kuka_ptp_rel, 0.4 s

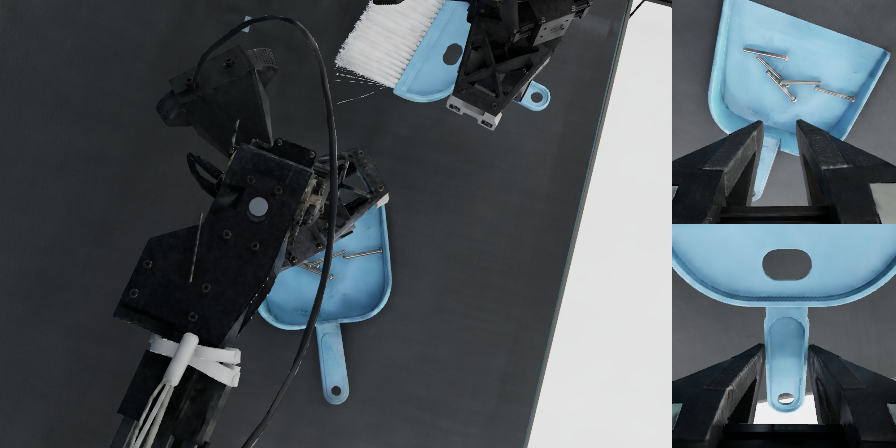R joints 40 -7 40 6 53 139, -194 -253 92, -9 2 -100, -24 -97 0, 24. L joints -6 35 -28 0 83 -50, -51 -48 125, 1 0 -100, -72 -70 -1, 18. Camera -109 8 693, 5 -13 -99, -96 -27 -1

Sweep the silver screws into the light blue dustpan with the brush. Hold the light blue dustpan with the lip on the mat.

R: PTP_REL {A1 0.08, A2 -0.08, A3 -0.03, A4 -0.15, A5 -0.08, A6 0.18}
R: GRIP(0.0)
L: PTP_REL {A1 0.13, A2 0.22, A3 -0.30, A4 -0.06, A5 0.40, A6 -20.72}
L: GRIP(10.5)
